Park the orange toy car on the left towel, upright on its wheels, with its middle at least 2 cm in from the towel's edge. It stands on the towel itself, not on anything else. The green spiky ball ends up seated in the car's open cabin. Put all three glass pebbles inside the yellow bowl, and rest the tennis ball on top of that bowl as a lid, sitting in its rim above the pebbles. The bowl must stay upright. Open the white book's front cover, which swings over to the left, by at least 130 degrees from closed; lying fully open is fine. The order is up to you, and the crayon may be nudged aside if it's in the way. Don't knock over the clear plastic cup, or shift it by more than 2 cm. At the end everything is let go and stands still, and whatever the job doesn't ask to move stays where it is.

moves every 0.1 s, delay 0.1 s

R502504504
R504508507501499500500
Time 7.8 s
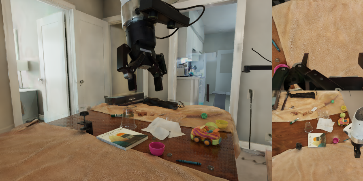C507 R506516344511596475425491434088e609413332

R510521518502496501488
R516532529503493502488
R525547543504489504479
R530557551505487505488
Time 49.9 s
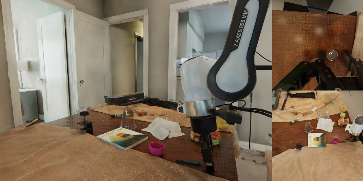C507 R559579366518598490458498409039e600416344

R500500500500500500461
R500500500500500500464
R501501499500500500474
R501501498500500500481
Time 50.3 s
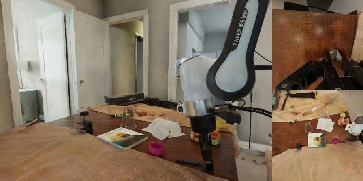C507 R558579367517598490458498409019e600416344

R501502498500500500481
R501495498500500500481
R501489498
R507474506
R511459515501500502490
R521450536502500505490
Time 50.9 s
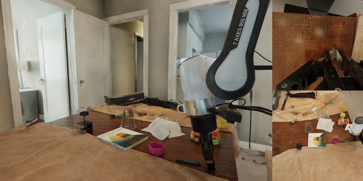C507 R560576367519597489457499410019e604415342

R532447554503500507490
R545453566503500507490
R552461571504500507490
R554470571504499506490
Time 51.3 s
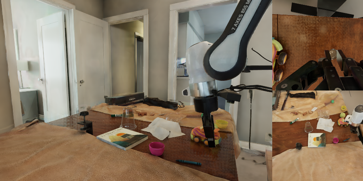C507 R569564386514599491455498411019e615412337

R554477571504498505490
R552482572503498505490
R549484575503498505490
R548488578503498504490
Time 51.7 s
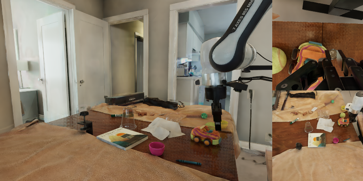C507 R585558406509599494454498411019e621412337

R549493580503498504490
R549499582503497503490
R548504583503498503490
R545511582503498504490
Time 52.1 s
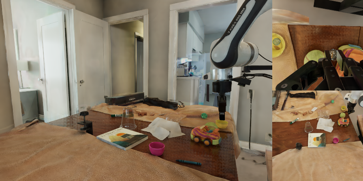C507 R601556428505600496454499411019e620413345

R543516581503498504490
R534522567503498504490
R526527555503498503490
R514527536503498502490
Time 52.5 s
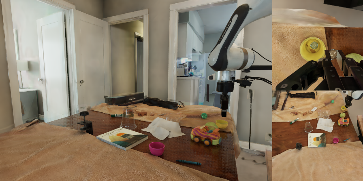C507 R613560446501600498454499411019e616417359

R505524523502498501490
R499515514502498501490
R496506511503498502490
R496500510503498502490
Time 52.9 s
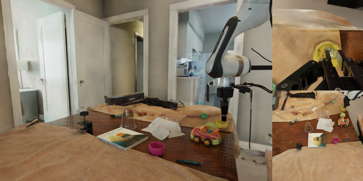C507 R615567449502600497454498411019e613421367

R497497509503498503490
R498496508503499502490
R498497508503499502490
R499497506502499502490
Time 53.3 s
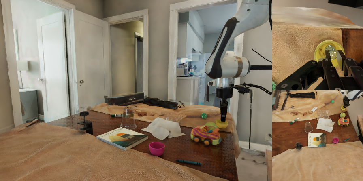C507 R615567451501600499454499411019e613421367

R499498504
R499499502
hold
hold
